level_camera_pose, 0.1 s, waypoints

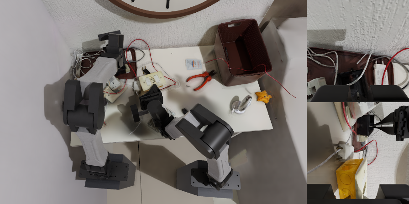R 17 807 401, -33 30 89, -6 -95 30, 23. L -166 791 531, -19 70 69, 96 -1 27, 4. Camera 855, 1 93 38, 100 -1 0
R504702350467530589494405530023 L458698383481570569596499527004

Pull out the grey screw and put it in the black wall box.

R504701351469529590493404529024 L458703382480573566596501528000
